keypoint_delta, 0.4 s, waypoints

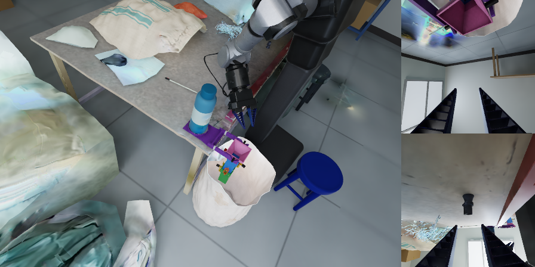R 668 784 1444, -53 71 -46, 66 0 -75, 42. L 311 683 542, 32 60 -73, 92 0 40, 39. Camera 868, 14 81 57, 99 -17 0

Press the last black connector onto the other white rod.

R500500500497500503503500496 L498496504503500503494500500
